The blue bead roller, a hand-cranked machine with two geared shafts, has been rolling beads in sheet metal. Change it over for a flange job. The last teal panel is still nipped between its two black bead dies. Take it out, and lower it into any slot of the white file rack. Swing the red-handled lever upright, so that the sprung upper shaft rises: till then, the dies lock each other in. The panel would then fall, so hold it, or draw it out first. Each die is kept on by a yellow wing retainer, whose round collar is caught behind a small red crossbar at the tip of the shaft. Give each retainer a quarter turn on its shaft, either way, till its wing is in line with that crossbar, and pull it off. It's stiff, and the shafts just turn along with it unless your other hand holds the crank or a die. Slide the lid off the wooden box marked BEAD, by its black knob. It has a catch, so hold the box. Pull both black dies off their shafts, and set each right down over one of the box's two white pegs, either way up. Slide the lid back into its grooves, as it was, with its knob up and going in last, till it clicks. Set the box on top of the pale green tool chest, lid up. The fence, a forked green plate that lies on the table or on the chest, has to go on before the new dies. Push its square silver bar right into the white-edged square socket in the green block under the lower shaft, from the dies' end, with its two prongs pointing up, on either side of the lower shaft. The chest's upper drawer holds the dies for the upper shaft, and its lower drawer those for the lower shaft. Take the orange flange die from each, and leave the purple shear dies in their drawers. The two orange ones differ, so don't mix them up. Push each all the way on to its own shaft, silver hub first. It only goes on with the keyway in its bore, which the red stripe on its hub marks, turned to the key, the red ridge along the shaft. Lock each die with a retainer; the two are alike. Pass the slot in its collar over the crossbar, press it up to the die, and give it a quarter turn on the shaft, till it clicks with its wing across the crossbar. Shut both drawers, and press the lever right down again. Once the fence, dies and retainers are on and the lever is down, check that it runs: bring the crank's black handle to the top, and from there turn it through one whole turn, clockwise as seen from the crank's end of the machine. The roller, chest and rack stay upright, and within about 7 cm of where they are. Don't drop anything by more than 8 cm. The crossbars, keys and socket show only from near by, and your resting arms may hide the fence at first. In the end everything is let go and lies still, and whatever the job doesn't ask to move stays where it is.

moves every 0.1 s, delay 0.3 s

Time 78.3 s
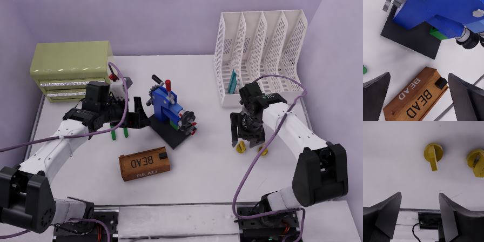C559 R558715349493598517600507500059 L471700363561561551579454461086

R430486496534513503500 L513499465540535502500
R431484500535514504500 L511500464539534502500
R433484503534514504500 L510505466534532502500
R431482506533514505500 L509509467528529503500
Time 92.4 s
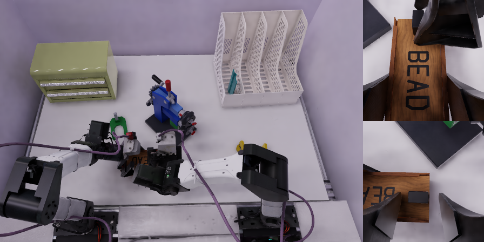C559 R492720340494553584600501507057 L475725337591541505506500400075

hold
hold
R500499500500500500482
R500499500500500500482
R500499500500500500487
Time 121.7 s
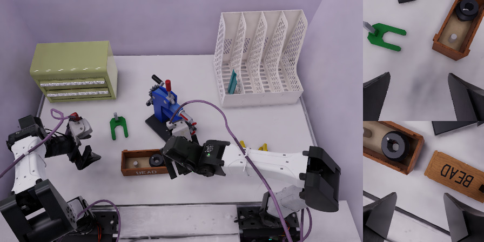C559 R506711331466579551587506549073 L434705343572552545553501415086

R514471538536486524500
R513470539535485525500
R503469539532486523500
R492468536529485521500
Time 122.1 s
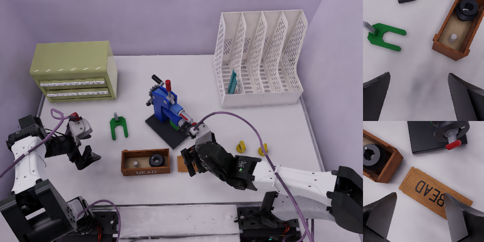C559 R518714340451556567582503558073 L434705343572552545553501415086

R475464528523485517500
R468465521518487514500
R471463512514489512500
R477464507511492511500
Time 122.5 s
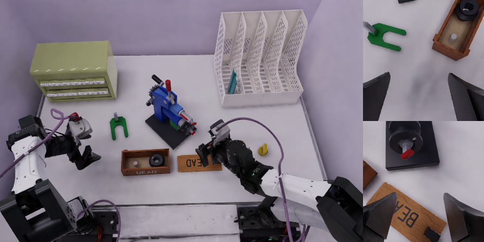C559 R527717352443534574579500561073 L434705343572552545553501415086

R482465505509494510500
R485470504507496508500
R487474504506496507500
R488476503505496506500
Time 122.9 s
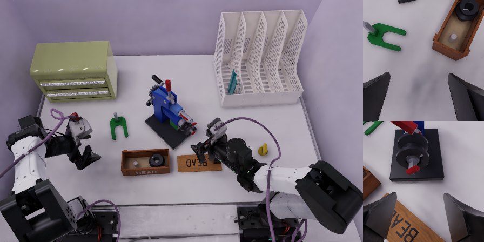C559 R522715355436525572575499567073 L434705343572552545553501415086

R490479502505497505500
R494487501503498503500
R497493499
R499497499
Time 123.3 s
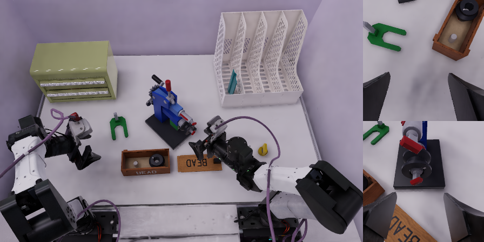C559 R520710356433520572573500568073 L434705343572552545553501415086

hold
hold
hold
hold
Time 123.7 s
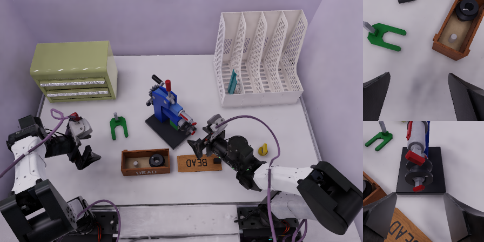C559 R519708357432517572573500569073 L434705343572552545553501415086

R496502505
R491502509
R486503514
R483506517
R483507516499499499500
R483505515
R488504510
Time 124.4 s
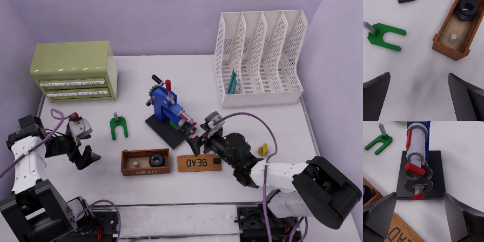C559 R516707360432516572573500569073 L434705343572552545553501415086

R492503506
R496505502
R497505500
R497506500
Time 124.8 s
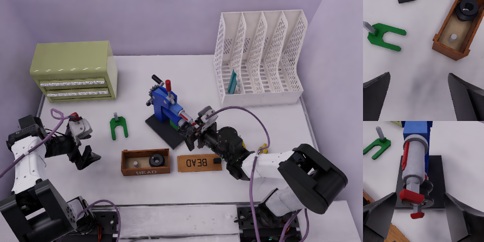C559 R512708364432517571573500569073 L434705343572552545553501415086

R498506500
R498507500
R498506499
R499504499
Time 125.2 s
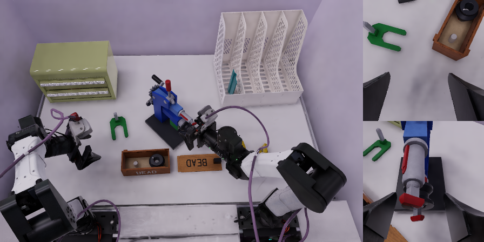C559 R512708365432516572572500569073 L434705343572552545553501415086

hold
hold
hold
R499500499499500500473
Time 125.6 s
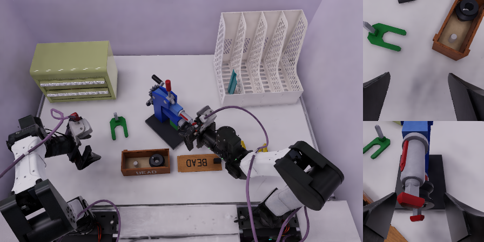C559 R511709365432517571572500569073 L434705343572552545553501415086

R499501499499500500473
R500501499499500500480
R501501500
hold
hold
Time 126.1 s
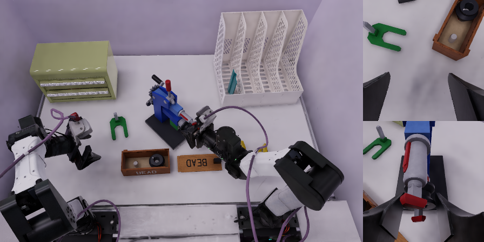C559 R511709365432517571572500569047 L434705343572552545553501415086

hold
R501501500499501500472
R501501500499501500472
R501501500500501500475
R501501500499500500475
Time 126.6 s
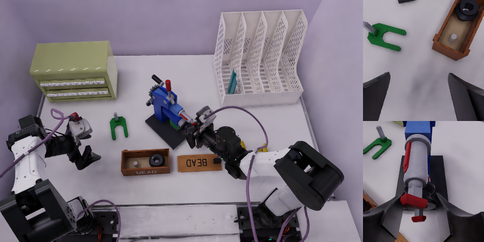C559 R511709365431517571572500570046 L434705343572552545553501415086

R501501500499500500475
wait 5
R502501498
R503501496
R507501492
R510501489
R514502486
R515501484
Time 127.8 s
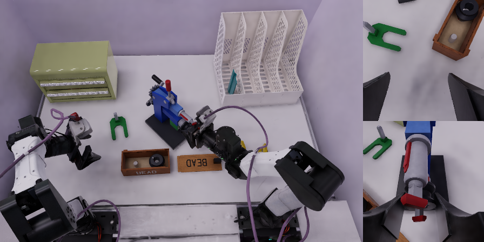C559 R511709364431518571572501570045 L434705343572552545553501415086

R516501483
R516501482
R517501481
R518501480
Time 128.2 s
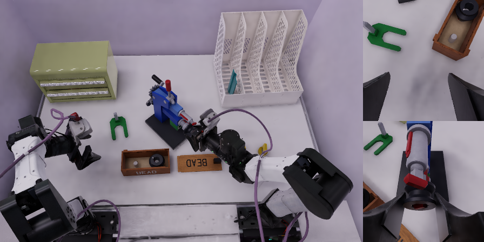C559 R514709361432518571572501569045 L434705343572552545553501415086

R518501481
R516501482
R511501488
R507503492
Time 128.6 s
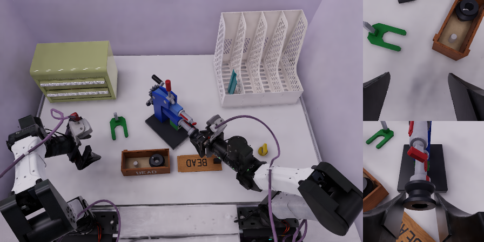C559 R519709355432518571572501569045 L434705343572552545553501415086

R504504496
R503504498
R502502498
R502500499
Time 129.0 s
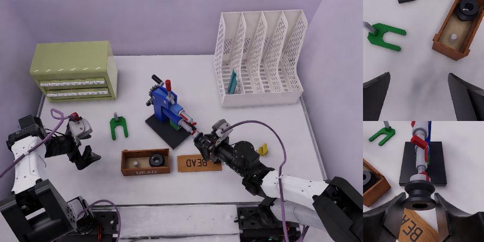C559 R523708352432518571572501570045 L434705343572552545553501415086

R502499499
R501497500
R500494501503500502490
R499492502503500502490
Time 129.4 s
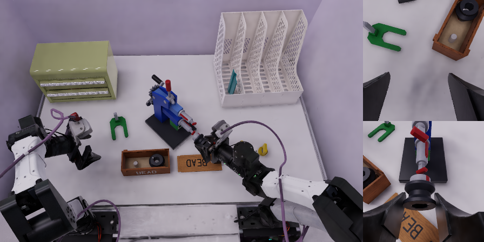C559 R523710351432520570572501570045 L434705343572552545553501415086

R499493502503500502490
R499495501
R499497501
hold
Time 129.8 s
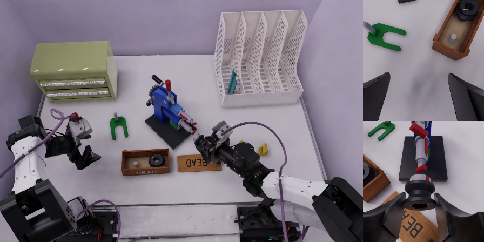C559 R523710351431519570572501570045 L434705343572552545553501415086

hold
R500502500
R500502500
R500502500
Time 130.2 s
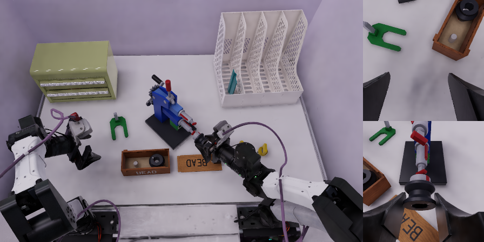C559 R523708351431517571572501570045 L434705343572552545553501415086

R500502500
R500502500
R500502500
R500502500
R500502500
R500502500
R500502500
R500502500
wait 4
R494497488503496490490
R489493476507492481490
R481488466511487472490
R479484465514484466490
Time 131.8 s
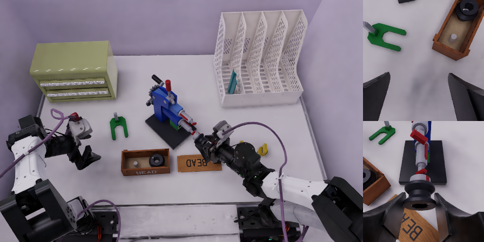C559 R523709351431518570572500570045 L434705343572552545553501415086

R480496477514483461490
R482510487514482457490
R481517496515480456490
R477517498515476457490
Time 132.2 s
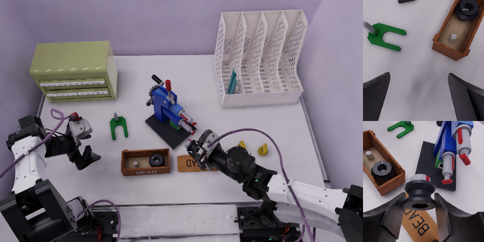C559 R514702340424524560556478580045 L434705343572552545553501415086

R472510497516472460490
R470505496515470462490
R469504494515469463490
R469505492514468462490
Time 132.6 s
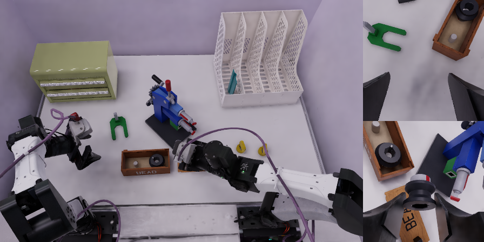C559 R507706339428547550525450583045 L434705343572552545553501415086

R471507492514468461490
R473508492513468461490
R476509492513468460490
R479509492513468459490
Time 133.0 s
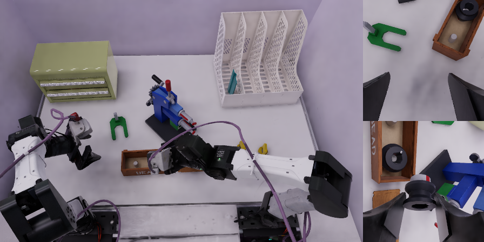C559 R495706340434565538482437576045 L434705343572552545553501415086

R479508493513467460490
R479507494513466460490
R478505496511465462490
R476504496510463463490
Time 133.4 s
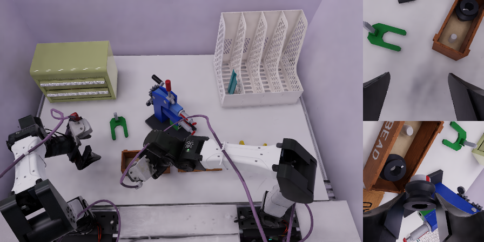C559 R482706339448580529441442556045 L434705343572552545553501415086

R479505496507464464490
R483508494506465465490
R496516493503473468490
R508524491501480472490
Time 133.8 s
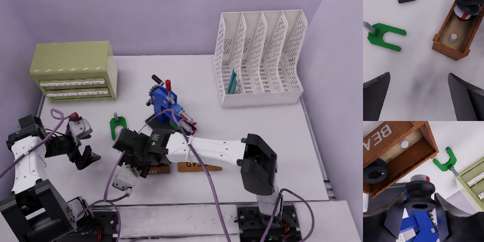C559 R468706339464590524413458525045 L434705343572552545553501415086

R519527491500488476490
R521523492499493481490
R517513494500496487490
R513505495500497491490
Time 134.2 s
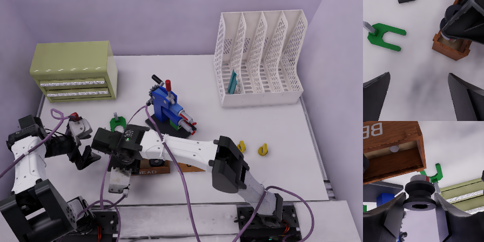C559 R459710340478595521402478500045 L434705343572552545553501415086

R511500495500498493490
R511500495500499494490
R511500495500499494490
R511501495500499494490
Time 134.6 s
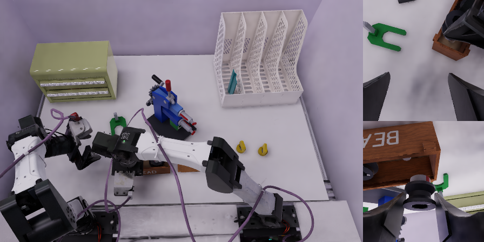C559 R462715339486597519401486496045 L434705343572552545553501415086

R510501495500500494490
R508500496500500496490
R505500498
R503501500
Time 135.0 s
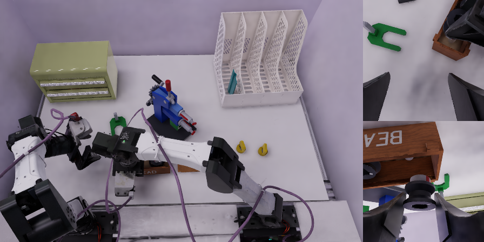C559 R463715339488597519401488496045 L434705343572552545553501415086

R502501501
hold
hold
hold
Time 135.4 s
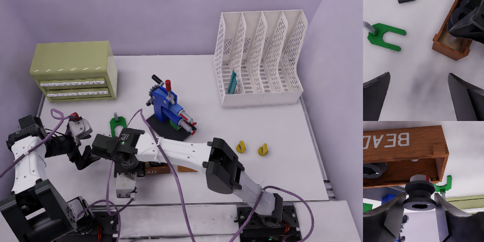C559 R464715338490598519401491495045 L434705343572552545553501415087

R501507500500500498490
R502513499499499497490
R502518498499499495490
R503523497498498494490
R502521497498498495490
R502515497499498496490
R501508497
R500505497
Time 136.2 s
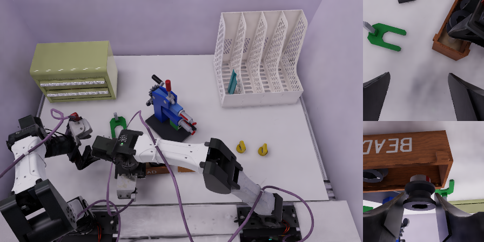C559 R465718338494598519400495495045 L434705343572552545553501415087

R500505498
R500505497
R500505497
R500505498
R500504498
R500503500
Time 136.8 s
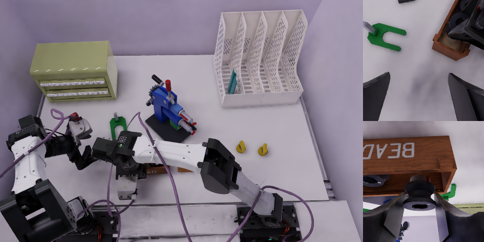C559 R465720337495598518400496494045 L434705343572552545553501415087

hold
hold
R500506500499500499490
R501512500499500498490
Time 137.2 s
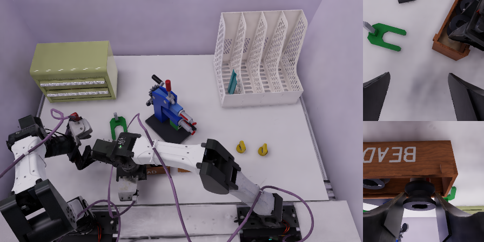C559 R465721337496598518400498493045 L434705343572552545553501415087

R501520500499500497490
R501524500499501497490
R499523501
R498520501500501501490
R499513501
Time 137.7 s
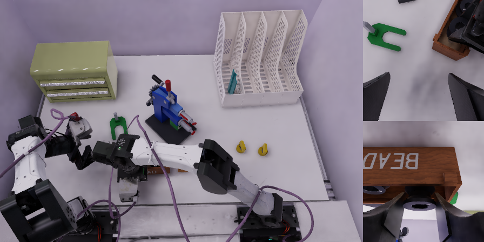C559 R466725337499598517400500493045 L434705343572552545553501415087

R499511500
R500511500
R500511500
R500511500
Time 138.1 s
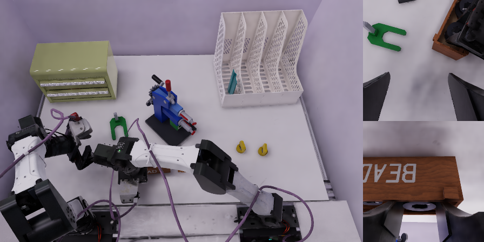C559 R466729337499598518400501493045 L434705343572552545553501415087

R500511500
R500511500
R500511500
R500511500
R500511500
R500507500
R500503500
R500498500499500500490
R500494500
R500492500
R500490500500500500490
R499490501
R499491501
R499492501
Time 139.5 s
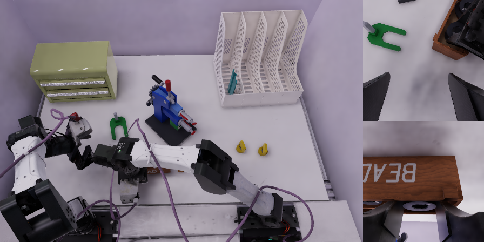C559 R465728337499598518400500493045 L434705343572552545553501415087

R498492501
R498493501
R498493501
R498494501
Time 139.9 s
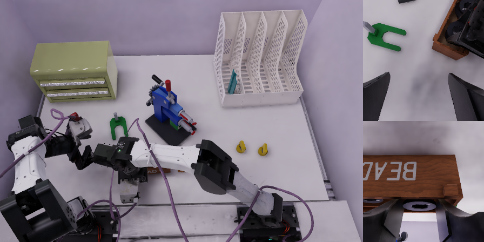C559 R466728337499598518400501493045 L434705343572552545553501415087

R499496501
R499498501
hold
hold
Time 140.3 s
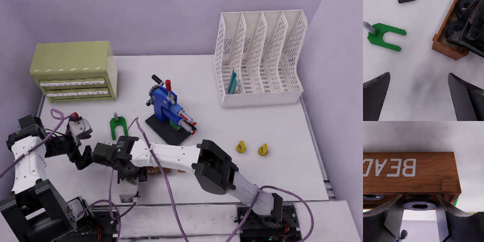C559 R465726337499598518400500493045 L434705343572552545553501415087

hold
R501501500499500500490
R503501500498499499490
R503501499
R503501499
R502501499
R502501499
R502501499
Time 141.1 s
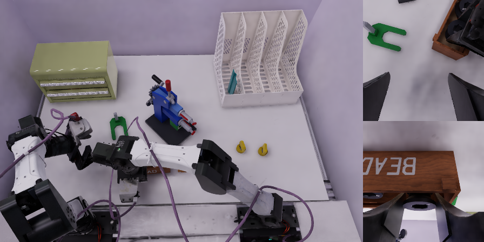C559 R465726337499598518400500492045 L434705343572552545553501415087

R502501499
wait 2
R500506499
R500512499
R500516500
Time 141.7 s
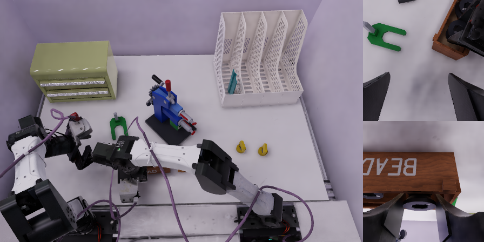C559 R465726336499598518400501491045 L434705343572552545553501415087

R501520500500500500490
R500517500
R500513500
R501510499
R501510499
